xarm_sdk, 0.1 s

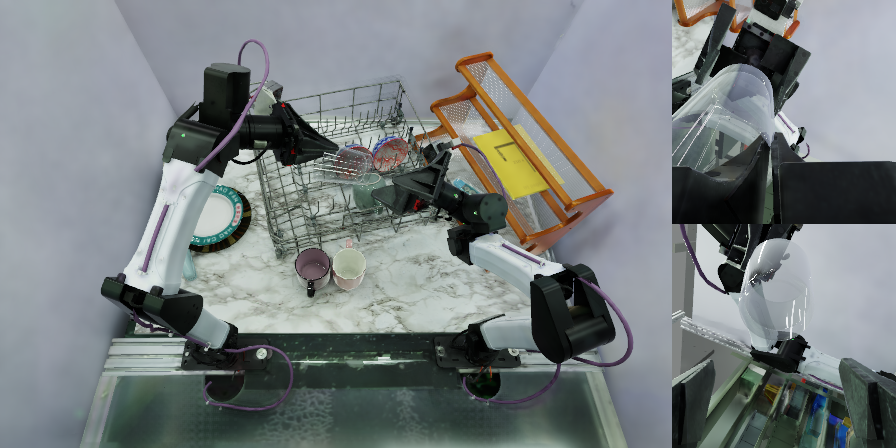R 248 -64 366, 29 88 38, 30 29 -91, 90. L 278 49 443, 32 -87 -37, 22 -31 92, 5. Camera -166 47 948, 49 -1 -87, -1 -100 1
right.set_servo_cartesian([248.1, -63.7, 365.6, -67.4, -10.4, -22.7])
right.set_gripper_position(850)
left.set_servo_cartesian([277.8, 49.0, 442.8, 111.9, 5.1, 22.3])
left.set_gripper_position(52)

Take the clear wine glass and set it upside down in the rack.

left.set_servo_cartesian([280.1, 49.4, 441.0, 112.4, 4.8, 22.6])
left.set_gripper_position(0)
